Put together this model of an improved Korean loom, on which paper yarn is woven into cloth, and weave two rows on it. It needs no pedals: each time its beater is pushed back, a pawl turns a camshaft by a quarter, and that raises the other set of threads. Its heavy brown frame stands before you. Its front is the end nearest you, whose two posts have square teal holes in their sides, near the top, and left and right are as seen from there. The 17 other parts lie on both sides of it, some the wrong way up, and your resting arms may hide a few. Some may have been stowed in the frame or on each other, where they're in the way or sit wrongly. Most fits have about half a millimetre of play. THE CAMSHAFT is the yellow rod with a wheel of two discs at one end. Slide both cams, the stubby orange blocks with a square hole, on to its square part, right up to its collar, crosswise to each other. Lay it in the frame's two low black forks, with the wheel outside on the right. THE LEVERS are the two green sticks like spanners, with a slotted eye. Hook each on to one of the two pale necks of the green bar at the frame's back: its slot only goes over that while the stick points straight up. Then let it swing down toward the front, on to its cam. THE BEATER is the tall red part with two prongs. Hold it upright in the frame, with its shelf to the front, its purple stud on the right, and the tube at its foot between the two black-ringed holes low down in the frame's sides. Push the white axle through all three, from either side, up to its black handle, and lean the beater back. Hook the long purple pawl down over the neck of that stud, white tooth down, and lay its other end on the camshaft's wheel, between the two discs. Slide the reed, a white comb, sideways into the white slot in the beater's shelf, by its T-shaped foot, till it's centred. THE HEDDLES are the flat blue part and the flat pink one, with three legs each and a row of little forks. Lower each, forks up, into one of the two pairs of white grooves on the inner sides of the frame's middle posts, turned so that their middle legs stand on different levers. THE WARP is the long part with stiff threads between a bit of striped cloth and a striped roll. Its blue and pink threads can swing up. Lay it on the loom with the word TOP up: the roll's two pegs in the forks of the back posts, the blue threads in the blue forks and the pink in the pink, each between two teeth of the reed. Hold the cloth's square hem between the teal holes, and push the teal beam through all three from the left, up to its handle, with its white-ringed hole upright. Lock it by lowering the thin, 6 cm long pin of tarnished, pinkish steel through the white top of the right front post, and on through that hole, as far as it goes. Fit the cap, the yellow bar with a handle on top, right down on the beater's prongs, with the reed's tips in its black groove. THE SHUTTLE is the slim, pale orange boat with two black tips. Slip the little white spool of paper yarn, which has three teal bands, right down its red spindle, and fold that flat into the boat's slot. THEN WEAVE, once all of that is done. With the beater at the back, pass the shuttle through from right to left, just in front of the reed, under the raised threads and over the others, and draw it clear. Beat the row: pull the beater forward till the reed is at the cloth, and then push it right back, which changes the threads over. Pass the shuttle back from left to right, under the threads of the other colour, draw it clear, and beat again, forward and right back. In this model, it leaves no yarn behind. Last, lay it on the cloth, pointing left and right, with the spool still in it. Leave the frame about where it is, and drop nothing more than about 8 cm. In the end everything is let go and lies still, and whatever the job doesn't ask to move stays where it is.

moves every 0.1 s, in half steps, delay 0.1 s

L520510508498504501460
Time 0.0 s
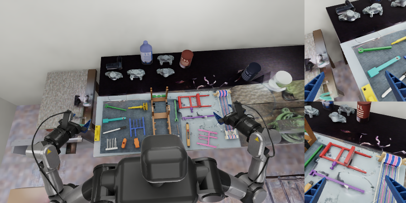C567 R596736336466560572590499544101e610730233 L392738326529557577594498466102e387730222

L541518518498506504460
L569530531494520509460e477468516
L588538537492534513460e463450535
L601550538485548517468
L604550543485556517485
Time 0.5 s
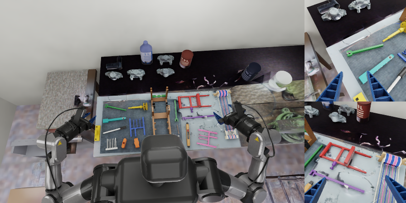C567 R596736336466560572590499544101e610730233 L405744332535562570589502454040e384726225

L606544547487562516500
L607546544486566514500e487450639
L606544547491568511500e511468649
L602544547493568507500
L608542546494564502500
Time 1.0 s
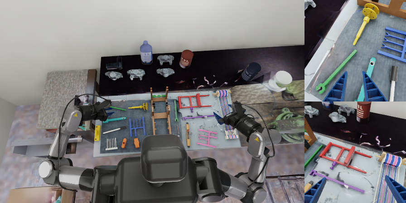C567 R596736336466560572590499544101e610730233 L434758344558575532544504410025e382716259

L612538548494560499500
L597534543496546498500e580494615
L584528540498532497500e572482589
L558524529499518498500
L547518519499510498500
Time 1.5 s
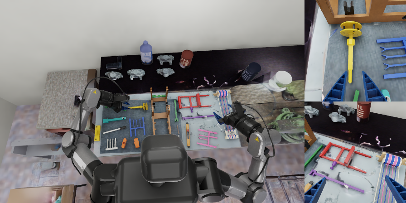C567 R596736336466560572590499544101e610730233 L457768354566575503503501400025e399718288

L521508510
L508502502e502490506
L500500500e496488501
hold
hold
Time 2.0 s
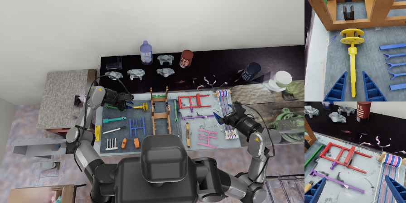C567 R596736336466560572590499544101e610730233 L462770355567574500500500400025e403718292

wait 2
L505512504499498503500
L513528505
L521538503
L523538502499500503500e510500508
L522534500e506494506
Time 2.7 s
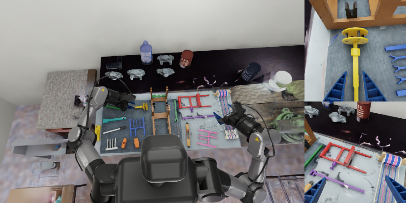C567 R596736336466560572590499544101e610730233 L464775357566575501501501400025e405719293

L518526498
L512516499
L509512499
L503508498
L503504498
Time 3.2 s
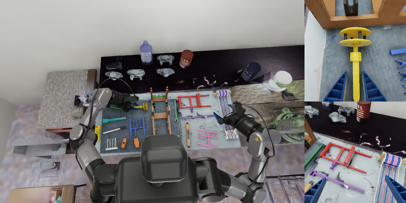C567 R596736336466560572590499544101e610730233 L467779357565576501501500400025e406719294

L501504497
L501504497
L501504497
L501504497
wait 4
L500500500500500500475
L500500500500500500475
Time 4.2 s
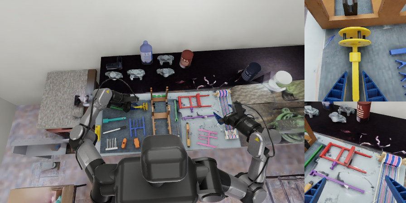C567 R596736336466560572590499544101e610730233 L468780357565576501501500400018e406719294

L500500500500500500489
L500500500500500500491
L500500500500500500491
L500500500500500500491
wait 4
R496474501500492500460 L500476500
R491448501500486500460 L502454499
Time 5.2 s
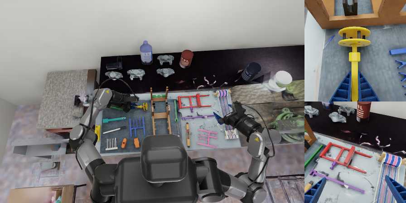C567 R596736336465560572589499545094e611729234 L468779356565576501501500400010e406718294

R473426506504460499460e542426534 L504418502499500498491
R454418507509436499464e547406553 L508394502498498497491
R445432511513428498476 L520378501495494496491
R433444511518422498490 L531376496491492497491e495430513
R418454514527424494500e514434578 L548380492486488493491e504430517
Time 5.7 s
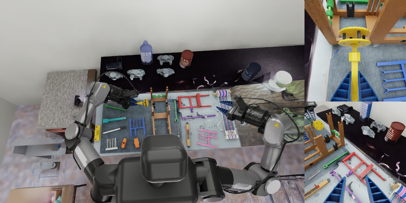C567 R584719336434556551557493582033e619713246 L471757355567575499505494400010e404710296

R413458518537428490500e506430570 L555390489480484492491
R409474515540434478500 L570402482473480492491
R403478517545438470500 L582408479467478491491
R402484515544442458500 L596420474463478488491
R408492514543448449500e485398549 L602432472458476487491e538466520
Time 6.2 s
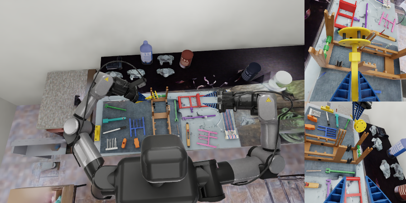C567 R561712340422558523495457590032e619699264 L488732351573568494522468408010e409698301

R423498511536454449500e478412553 L608444471453476488491e541472521
R441504506524460450500 L608456471453476491491
R454502507518468462500 L613466467450476490491
R457500505512476475500 L613474467448478491491
R479504502505488487500e488478515 L602486470454482492491
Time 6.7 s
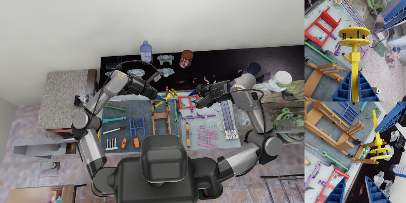C567 R546713342443581515447450568032e613686279 L516720343582555484536429440010e420694306

R493500500502494496500 L590494476459484494491
L564504481471490496491
L546510486480494499491
Re502482489 L521506495490496499491
Re502482489 L506502498
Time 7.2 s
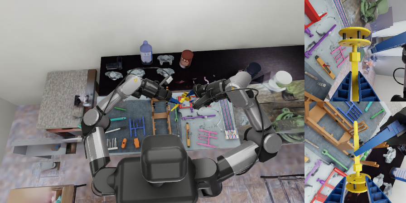C567 R544714342445582514442451565032e612684281 L534721338586547479539414467010e429697309

hold
hold
hold
hold
hold
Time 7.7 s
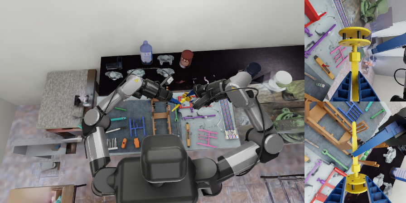C567 R544714342445583514442451565032e612682280 L534721338586547479539414468010e429698309

hold
hold
hold
hold
R485516503
R472534505501500497500
